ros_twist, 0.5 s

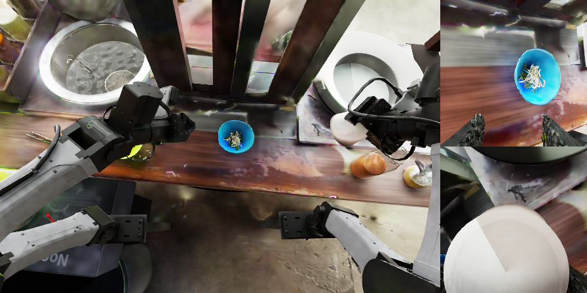R 228 -363 238, 41 0 -91, -61 -74 -28, 74. L 256 72 186, 41 -52 -75, -20 -85 48, 45. Camera 7 -2 730, 33 -3 -94, -2 -100 2

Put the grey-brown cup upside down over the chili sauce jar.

right_twist: {linear: {x: -0.012, y: -0.033, z: 0.004}, angular: {x: -0.25, y: 0.04, z: -0.04}}
right_gripper: {position: 0.033}
left_twist: {linear: {x: -0.002, y: 0.156, z: -0.068}, angular: {x: 1.21, y: 0.36, z: -0.09}}
left_gripper: {position: 0.046}
